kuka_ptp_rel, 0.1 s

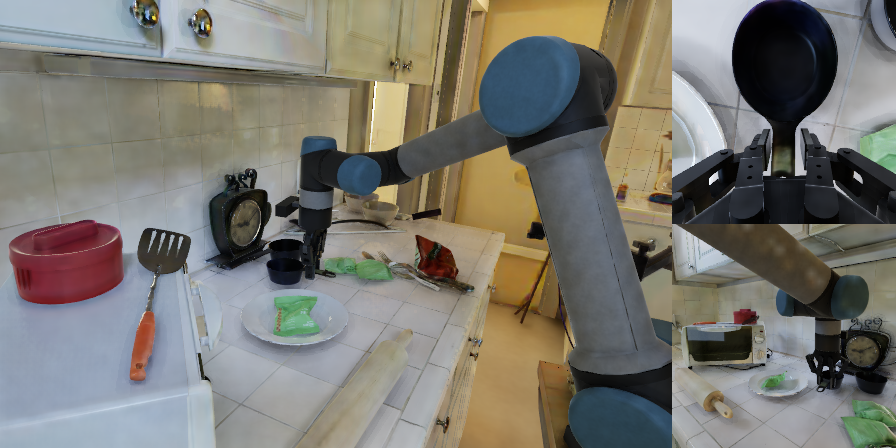R joints -229 -62 89 -117 -90 -34, 528 -397 49, 0 -1 -100, -26 -97 1, 27. Camera 496 523 461, -2 -95 -31, -100 0 6

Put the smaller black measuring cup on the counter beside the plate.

PTP_REL {A1 -0.03, A2 -0.01, A3 -0.02, A4 0.07, A5 0.11, A6 -0.04}
GRIP(42.6)
